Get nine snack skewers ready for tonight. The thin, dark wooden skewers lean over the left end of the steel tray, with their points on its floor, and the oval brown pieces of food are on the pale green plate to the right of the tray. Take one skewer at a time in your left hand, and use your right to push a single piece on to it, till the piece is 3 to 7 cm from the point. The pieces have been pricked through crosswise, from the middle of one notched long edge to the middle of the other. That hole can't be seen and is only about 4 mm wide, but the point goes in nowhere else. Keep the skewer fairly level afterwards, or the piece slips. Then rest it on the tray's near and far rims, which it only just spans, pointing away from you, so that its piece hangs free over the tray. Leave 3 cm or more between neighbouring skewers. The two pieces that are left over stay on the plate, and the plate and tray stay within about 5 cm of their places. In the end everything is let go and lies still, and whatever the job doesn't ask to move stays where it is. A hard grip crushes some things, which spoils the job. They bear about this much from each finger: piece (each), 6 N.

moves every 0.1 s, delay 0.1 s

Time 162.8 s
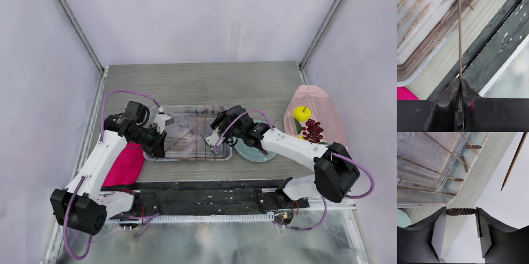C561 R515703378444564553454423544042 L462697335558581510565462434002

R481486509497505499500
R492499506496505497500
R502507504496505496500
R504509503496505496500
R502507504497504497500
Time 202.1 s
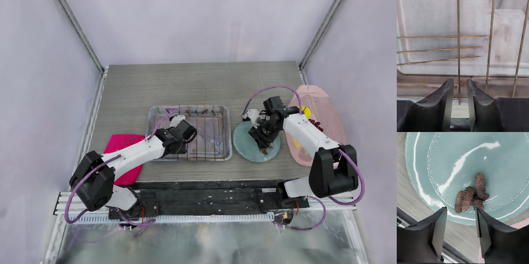C561 R563723358476596514561504579041 L472721352498585553600502501017

R503501516495502486500 L481482500497517502500
R503502516495502486500 L474487504496523503500
R503502516495502486500 L472491504495528503500
R502501514495501486500 L472495502494533504500
R502500513496501487500 L473499500494535504500
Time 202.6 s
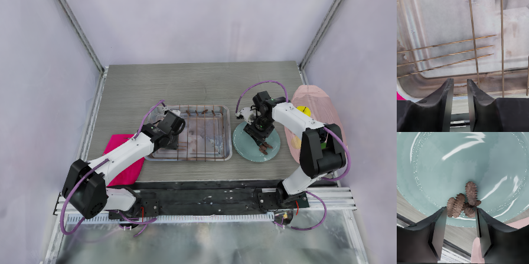C561 R563727363489599504561504579041 L464716355505586550599504485017

R502499511497501488500 L474501498494537504500
R503498509498501489500 L475501498494537503500
R503496507499502492500 L475500498494538503500
R502494505500501494500 L476499498495538502500
R502493505501501495500 L478498500495538502500
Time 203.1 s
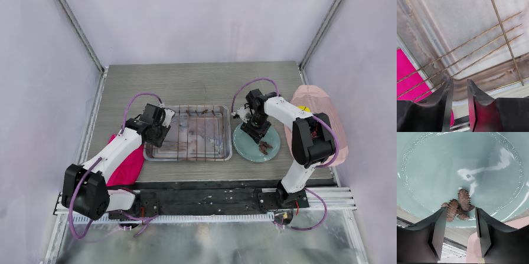C561 R563729366498600498560503580041 L451717357515590540588507452017

R501493505502501496500 L479497502495538501500
R500493505502501496500 L480496505495538501500
R500493505502501496500 L479496504495538501500
R500494504502501497500 L479496503495537500500
R501497502 L479496502495537500500
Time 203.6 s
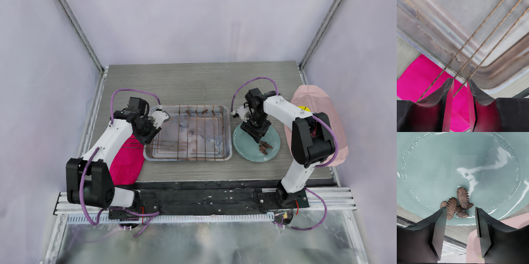C561 R563728367500600499561501579041 L439717360522594526564507424017

L479496501495537499500
L481496500495535499500
L489496498495528498500
L492496496495525497500
L494496496496522496500
